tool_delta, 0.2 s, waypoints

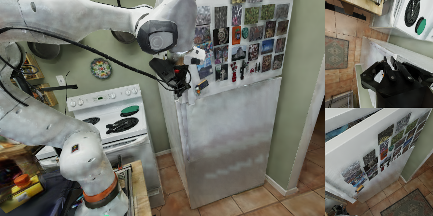R 49 156 565, -7 87 49, -41 -48 78, 22. Camera 453, -6 36 93, 99 16 0

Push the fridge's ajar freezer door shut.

R463466464480502505478
